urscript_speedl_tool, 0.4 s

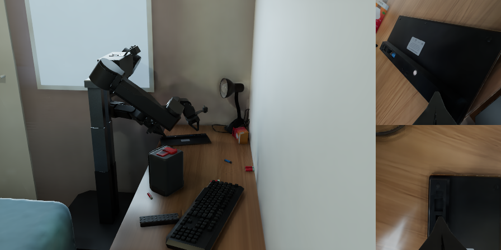R 55 742 1963, 40 91 9, 20 1 -98, 0. L -138 767 1932, 77 60 -21, -59 56 -58, 0. Camera 799, 0 34 94, 100 0 0

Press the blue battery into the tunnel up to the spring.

speedl(in_tool([-0.010, 0.001, 0.018, 0.00, 0.00, 0.02]), a=5) # right
rq_move(255) # right
speedl(in_tool([0.001, 0.000, 0.001, 0.00, 0.00, 0.00]), a=5) # left
rq_move(255) # left
